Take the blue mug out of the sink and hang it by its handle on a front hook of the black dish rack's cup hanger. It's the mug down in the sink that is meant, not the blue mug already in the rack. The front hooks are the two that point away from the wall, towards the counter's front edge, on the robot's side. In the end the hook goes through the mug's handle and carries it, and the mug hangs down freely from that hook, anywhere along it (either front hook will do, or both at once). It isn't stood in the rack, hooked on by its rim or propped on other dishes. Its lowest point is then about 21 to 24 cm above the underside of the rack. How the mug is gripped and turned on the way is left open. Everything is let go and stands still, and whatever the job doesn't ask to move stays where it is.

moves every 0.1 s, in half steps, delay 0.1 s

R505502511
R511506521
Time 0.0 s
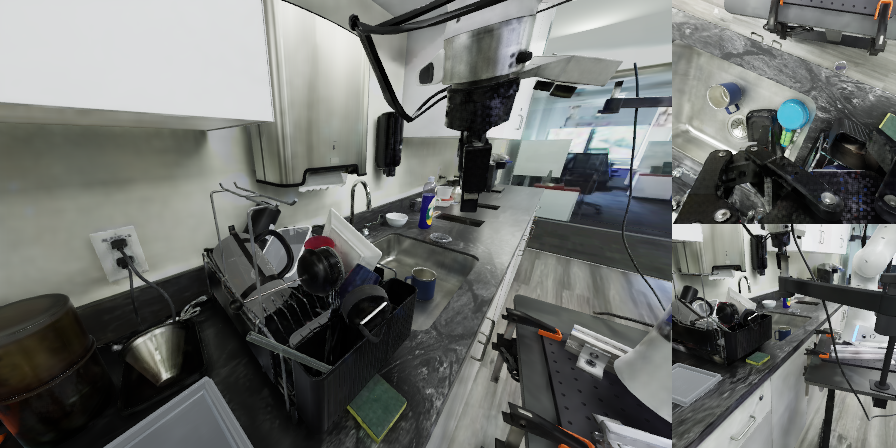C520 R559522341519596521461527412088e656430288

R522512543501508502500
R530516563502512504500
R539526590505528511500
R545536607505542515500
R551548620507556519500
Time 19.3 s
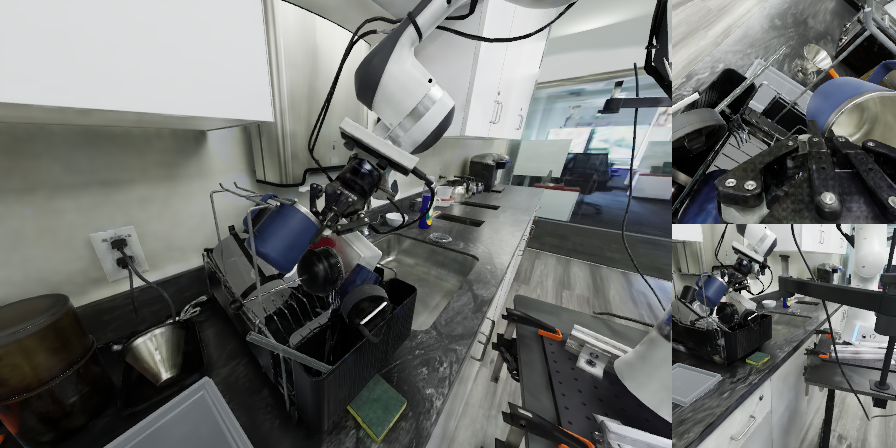C520 R492537335442559444419453535007e612430320

R503502501502500499529
R501502502502500499520
R501500502502500499512
hold
hold
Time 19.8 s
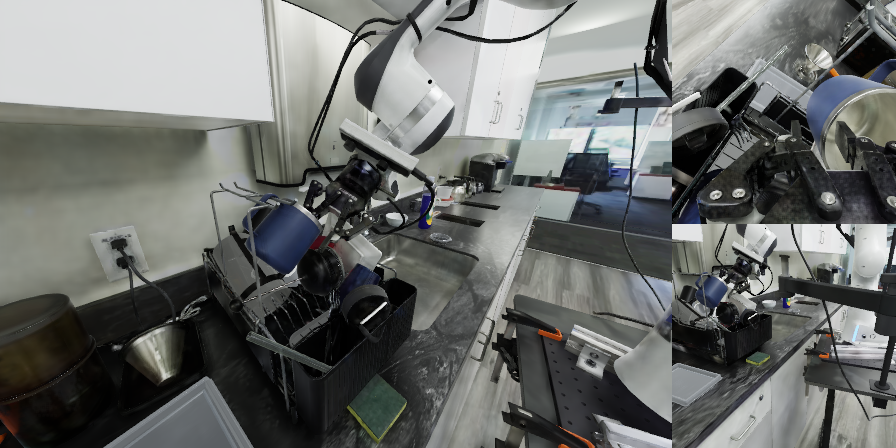C520 R492537335443559443418454534037e612430320

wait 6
R507490505
R515482512
R528466524
R539452529
R558432531496500500514
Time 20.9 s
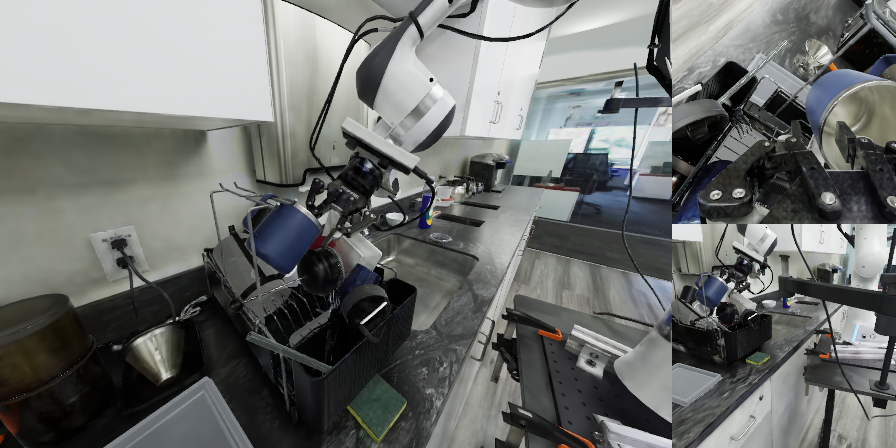C520 R494536338442561445418453533037e613430319

R574418528494500501514
R587410517493500499538
R593408507493500499529
R587416490493498499537
R580426480493498499530
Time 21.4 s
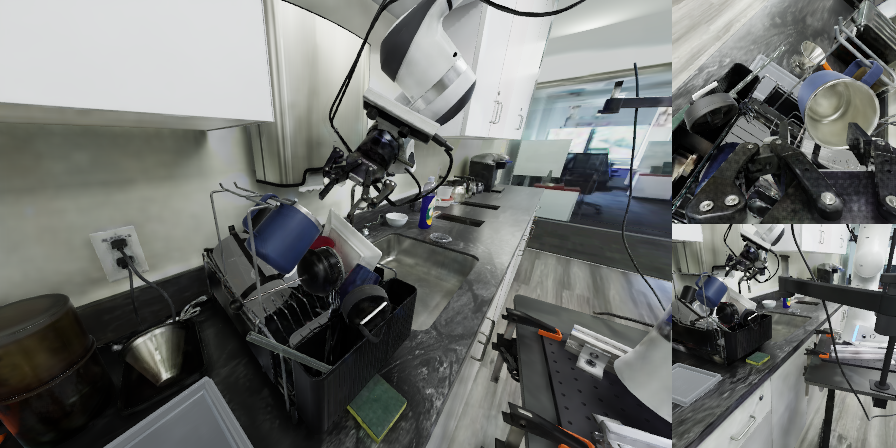C520 R503523346442561446419452534062e623427315

R566442476493498499522
R555456475495498498513
R541474479495498498500
R529486483495498498500
R521492485493500499500
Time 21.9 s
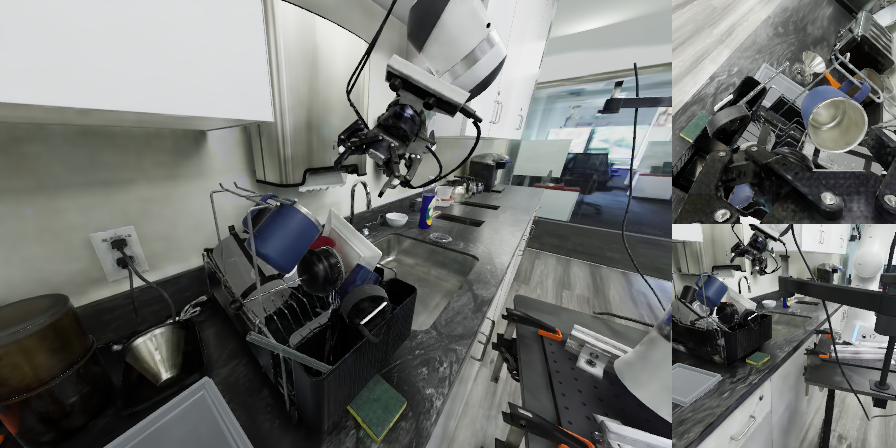C520 R511514344442561446419452533088e632426309

R519496488493500499500
R517496489493498499500
R515494490493498499500
R512492492
R508494494
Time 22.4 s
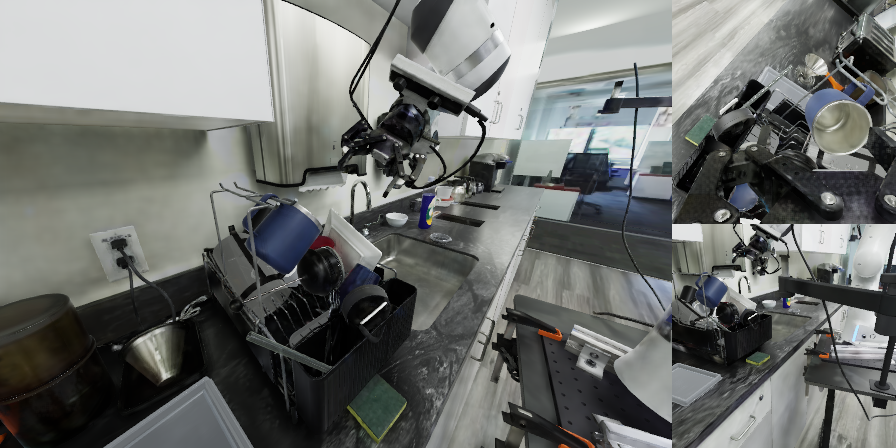C520 R513514343442560444418453534088e633426308

R504496496
R501498497
hold
hold
hold
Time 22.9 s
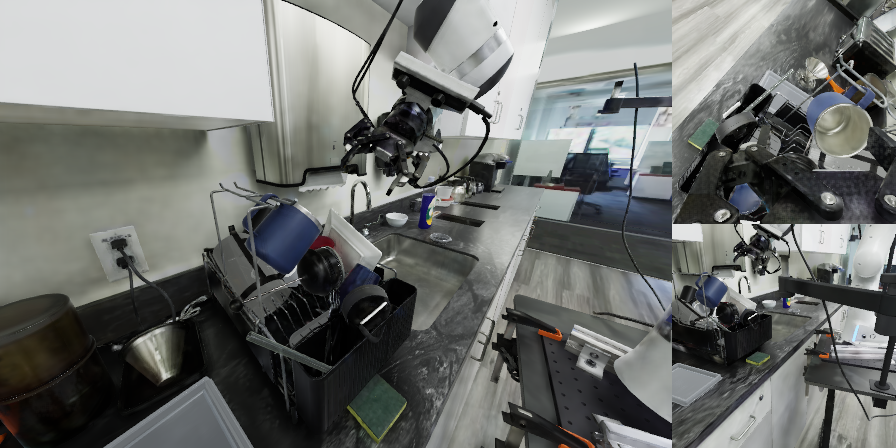C520 R514513343443559443418454534088e633425307

hold
hold
hold
hold
hold
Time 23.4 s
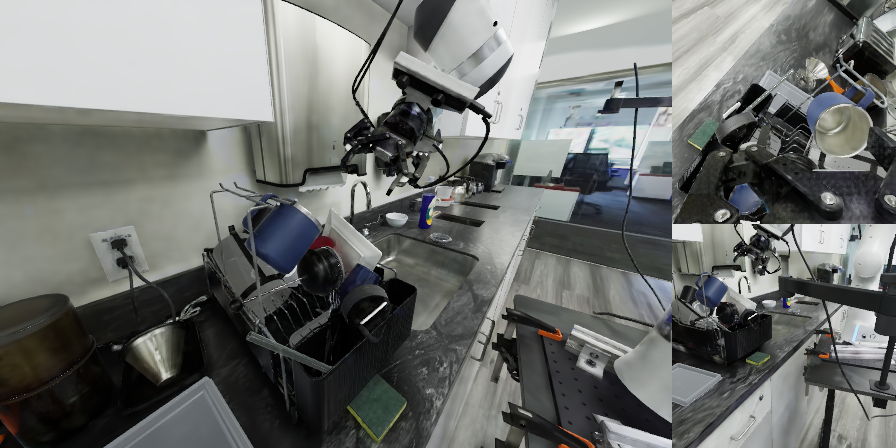C520 R514513343443559443418454534088e633425307

hold
hold
hold
hold
hold
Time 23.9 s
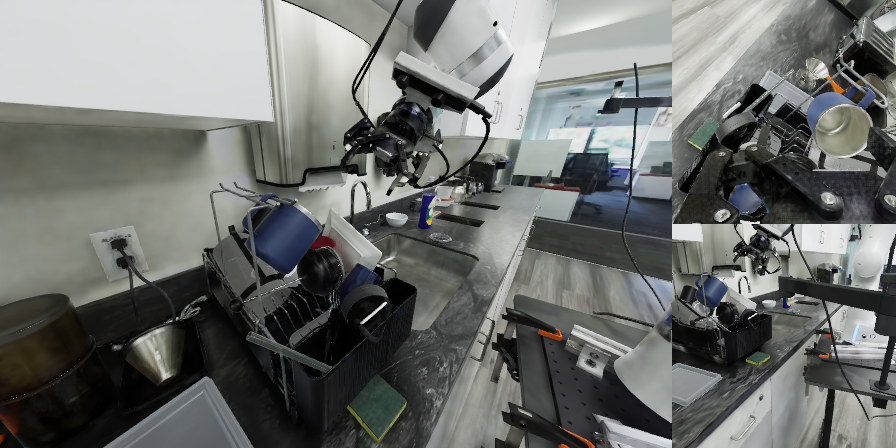C520 R514513342443559443418454534088e633425307

done
